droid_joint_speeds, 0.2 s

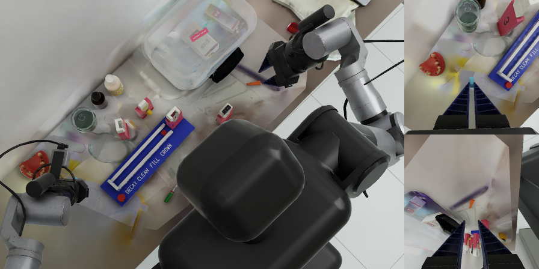R joints 12 -31 -27 -112 -62 90 10, 245 -356 82, 26 29 -92, -91 40 -13, 32. L joints -51 70 -65 -102 71 49 90, 387 229 83, 23 -25 -94, -75 -66 0, 12. Camera 55 67 1439, 14 -13 -98, -69 -72 0

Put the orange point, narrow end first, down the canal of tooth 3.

[-0.06, 0.02, -0.09, 0.35, -0.09, -0.01, 0.08, 0.70, 0.00, 0.00, 0.00, 0.00, 0.00, 0.00, 0.00, 1.00]
